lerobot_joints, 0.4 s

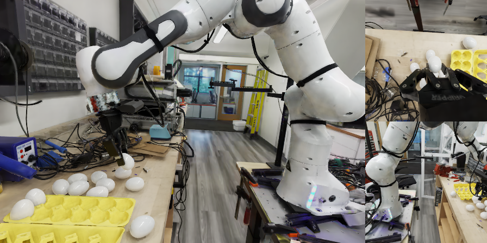R joints 4 31 -1 -96 0 113 -1, 599 28 115, -28 -4 -96, -6 100 -2, 44. Camera 391 575 366, 4 -98 -20, -100 -5 6
{"j1.pos": 4.3, "j2.pos": 31.1, "j3.pos": -1.3, "j4.pos": -96.4, "j5.pos": -0.5, "j6.pos": 112.5, "j7.pos": -0.7, "grip.pos": 50}

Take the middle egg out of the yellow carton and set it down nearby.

{"j1.pos": 1.3, "j2.pos": 37.5, "j3.pos": -3.1, "j4.pos": -90.4, "j5.pos": -1.5, "j6.pos": 99.8, "j7.pos": -6.8, "grip.pos": 4}
